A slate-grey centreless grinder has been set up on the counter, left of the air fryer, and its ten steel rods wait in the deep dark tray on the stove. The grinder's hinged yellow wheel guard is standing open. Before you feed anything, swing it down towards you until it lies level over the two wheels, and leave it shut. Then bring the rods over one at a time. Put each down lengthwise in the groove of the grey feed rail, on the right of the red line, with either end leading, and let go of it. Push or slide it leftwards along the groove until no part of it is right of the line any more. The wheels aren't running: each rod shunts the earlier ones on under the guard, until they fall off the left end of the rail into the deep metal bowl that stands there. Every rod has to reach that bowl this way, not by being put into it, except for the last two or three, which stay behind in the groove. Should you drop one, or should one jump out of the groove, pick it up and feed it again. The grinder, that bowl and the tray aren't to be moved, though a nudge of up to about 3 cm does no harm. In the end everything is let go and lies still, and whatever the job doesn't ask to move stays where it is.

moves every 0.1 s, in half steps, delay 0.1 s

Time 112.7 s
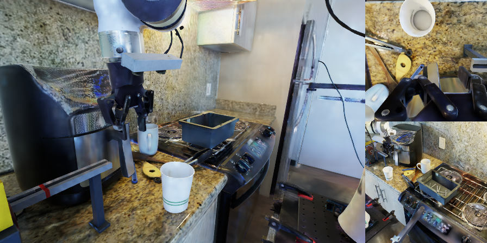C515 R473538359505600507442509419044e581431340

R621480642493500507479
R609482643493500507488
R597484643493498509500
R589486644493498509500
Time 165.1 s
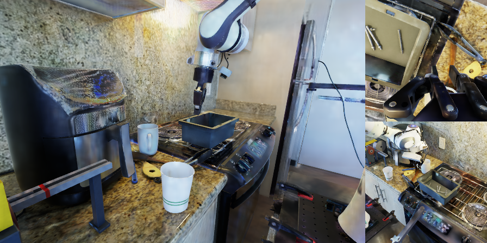C515 R518538428488599503473499404023e600426346

R555494623503482508500
R543494605503484508500
R528494573503486506500
R520490553502488504500
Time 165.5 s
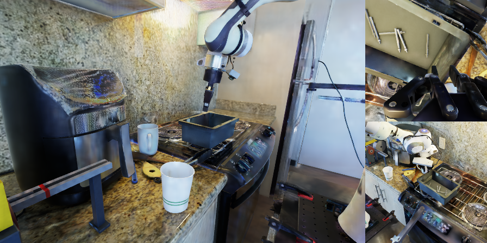C515 R526539444485599503479500402023e598427351

R511488529502490504500
R506486515502492504500
R507484507500494502500
R508484503500494502500
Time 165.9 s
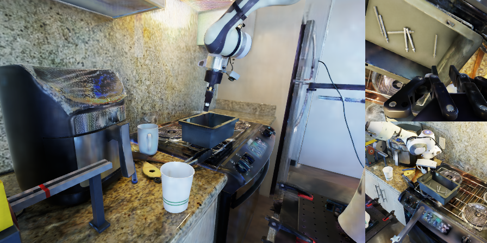C515 R526539448484599503481500402023e596428353

R508484503500494502500
R510484501500494502500
R510486501
R508488499
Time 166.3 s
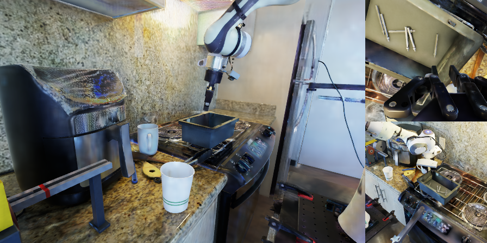C515 R526538448484599503483501402023e597428353

R504490496
R503492494
R501494492
R501496494
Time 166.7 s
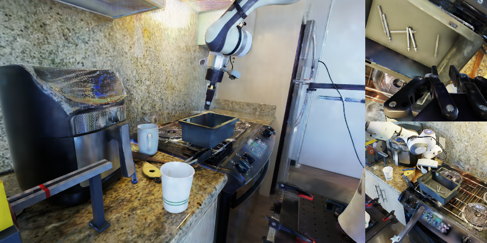C515 R527537449484599503483500401023e597428353

R501500494
R501502494
R501504494
R500504496
R500502496
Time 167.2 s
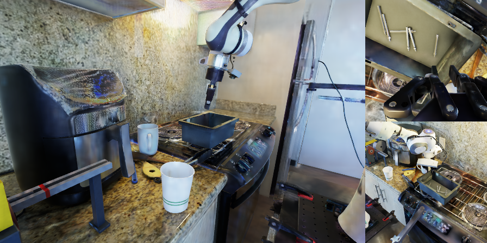C515 R527537448484599503484500401023e598428353

hold
hold
hold
hold
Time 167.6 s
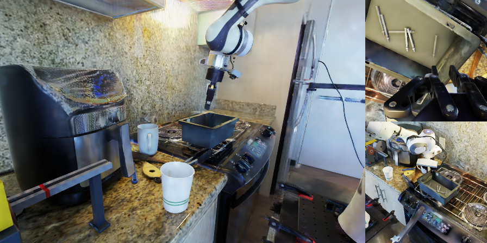C515 R527537447484599502484500401023e598428353

hold
R500502504
R500502504
R500502504
R505524511502504500537
R512546515502506500537
R518584522500508500535
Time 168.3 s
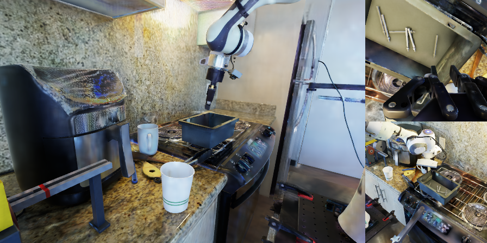C515 R528538448483598503482500402034e597428353

R523618531500510500526
R511634529500508500518
R499638526500504498509
R484630520
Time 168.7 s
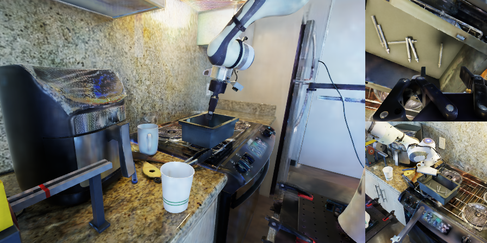C515 R531554450482598504477500403061e593431357

R476620519
R476596518
R480574520
R483552522
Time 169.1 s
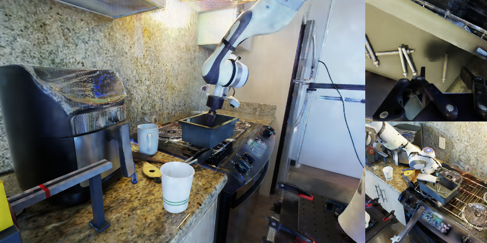C515 R529569450483598504476500403061e585436363

R485536523
R485530523
R486528521
R486530519
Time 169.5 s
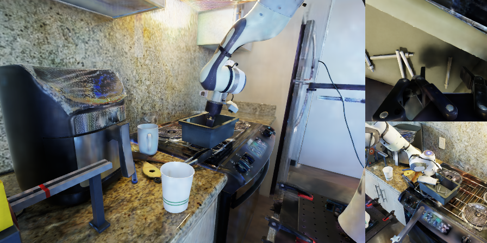C515 R529573451483598504476500403061e583438365

R486532517
R488528517
R488522517
R490516517
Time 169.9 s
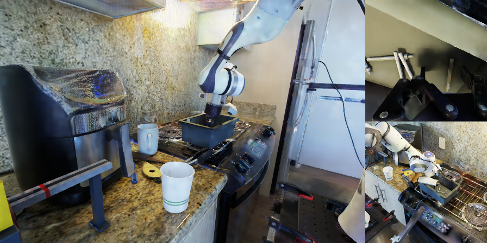C515 R528576451483598504476500403061e582439367

R490512517
R490512517
R490512515
R491512513
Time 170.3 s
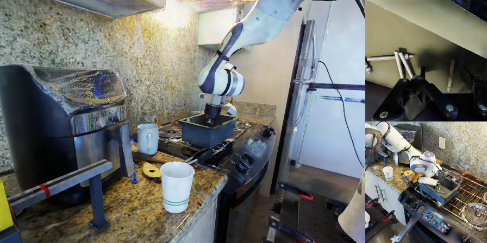C515 R528576452483598504477500403061e581440367

R493510509
R495506506
hold
hold
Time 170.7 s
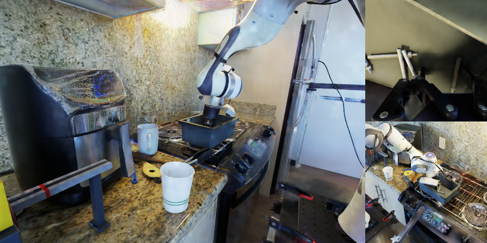C515 R527577453483598505478501403061e580441368

R502498496
R502498496
R503498494
R503498494
R503498494
R503498494
R503498494
R503498494
R503498494
R503498494
R503498494
R503498494
R503498494
R502496496498500500483
R502496496500500500483
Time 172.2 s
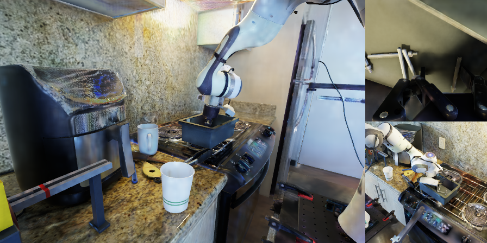C515 R527577453483598504478500403059e580441368

R502496500500500500468
R504500500502500500478
R502502498500500498468
R500504496500498498478
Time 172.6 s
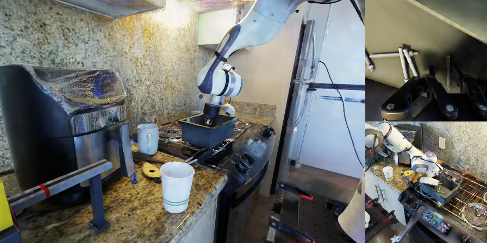C515 R527576453482598504477500403025e580441368

R500504496500498498475
R500506496500498498485
R500506496500500498492
R500506498502500498495
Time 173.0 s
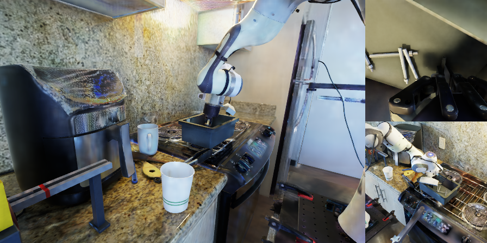C515 R527576453482598504477500403006e581441368

R500506498502500498495
R500506498502500498495
R500506498
R500506498
R500506498
R500506498
R504486496
R508466497
R514420498500500496495
R520376500
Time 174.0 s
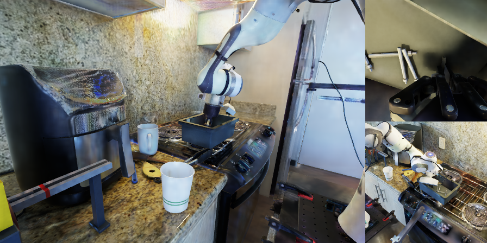C515 R527575452483599503479500402005e582439366

R516330500499500492495
R510300497499500488495
R481322454499488488495
R455354415501478490495
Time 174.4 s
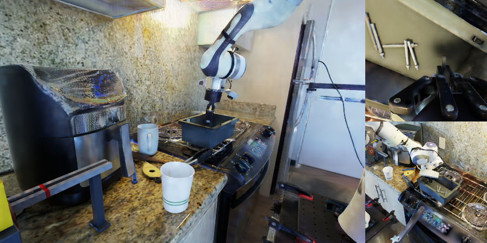C515 R529553450489599501483499401005e589433359

R435406376501468494495
R425444355502464496495
R424468347502462498495
R428474345502460500495
